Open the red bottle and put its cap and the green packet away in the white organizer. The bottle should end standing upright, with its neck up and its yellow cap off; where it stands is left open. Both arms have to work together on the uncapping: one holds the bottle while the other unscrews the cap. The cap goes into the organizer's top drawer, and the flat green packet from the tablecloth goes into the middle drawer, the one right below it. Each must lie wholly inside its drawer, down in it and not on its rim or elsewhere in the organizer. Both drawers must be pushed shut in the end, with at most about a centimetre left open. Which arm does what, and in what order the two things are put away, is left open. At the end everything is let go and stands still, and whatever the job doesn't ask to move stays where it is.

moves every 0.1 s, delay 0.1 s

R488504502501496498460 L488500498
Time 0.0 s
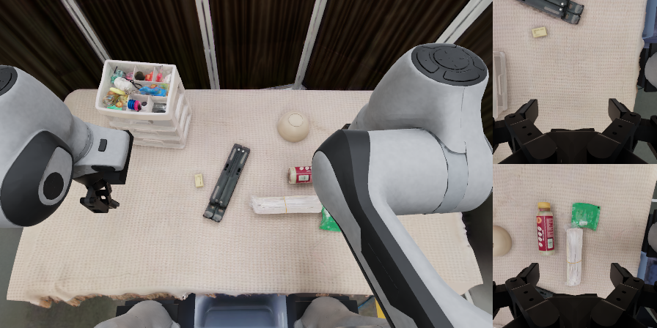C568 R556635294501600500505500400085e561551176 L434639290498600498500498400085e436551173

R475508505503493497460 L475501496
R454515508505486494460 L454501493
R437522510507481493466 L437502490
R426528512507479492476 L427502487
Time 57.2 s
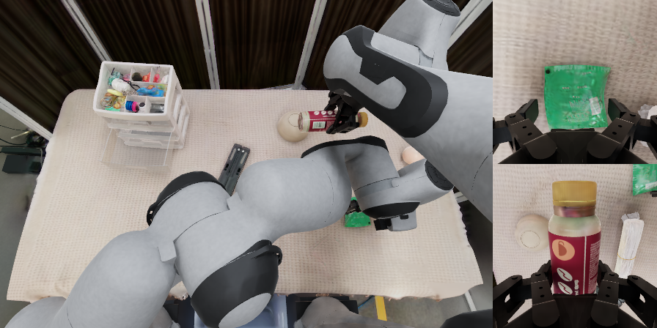C568 R558650336479598498505499400048e561545226 L590706289491600500401491489085e493593256

L495509496
L495508496
L496506497
L497505497
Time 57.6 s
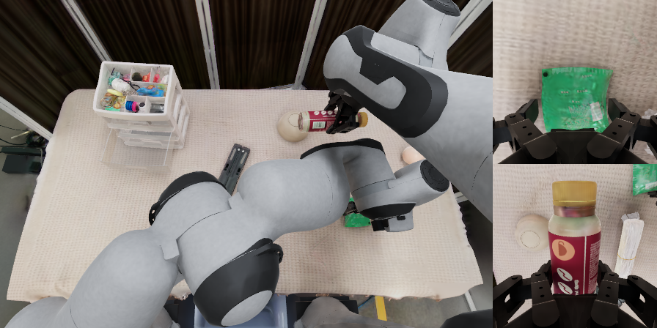C568 R558650336479598498505499400048e561545226 L590708289491600499401491489085e493594256

L497503497
L498502498
L499502496
L499502495
L499502494
L499501493
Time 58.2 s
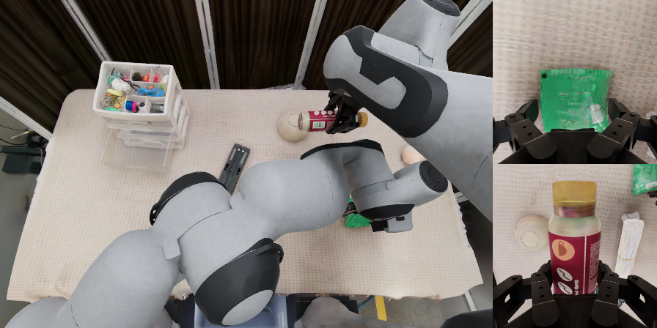C568 R558650336479598498505499400048e561545226 L590709288491600499401491489085e493594256

L498501493
L498501492
L497501494
L496501495
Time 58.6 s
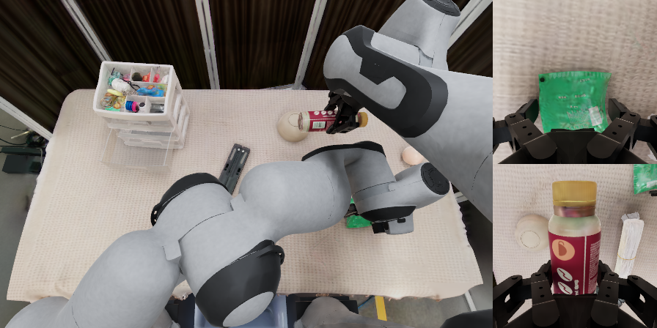C568 R558650336479598498505499400048e561545226 L591709287491600499401491490085e494594256

L496501496
L496501496
L496501496
L496501496
L496499497
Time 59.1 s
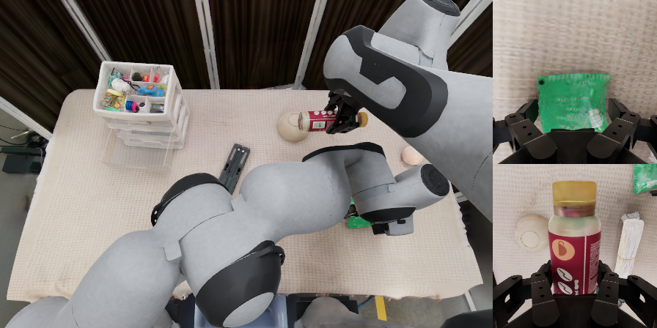C568 R558650336479598498505499400048e561545226 L591710286491600499401491490085e494594256

L497498499
L497497499
L497497500
L497497500
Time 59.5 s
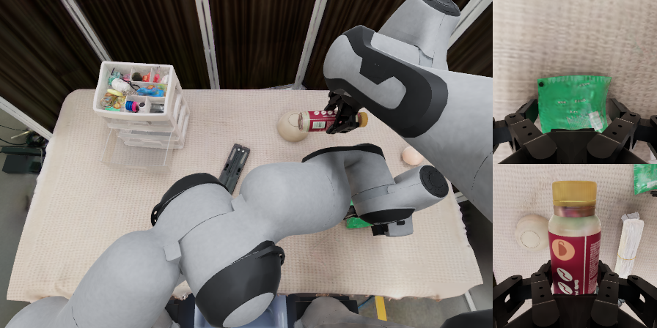C568 R558650336479598498505499400048e561545226 L590710286491600498401491489085e494594256

L498497500
L499498501
hold
hold
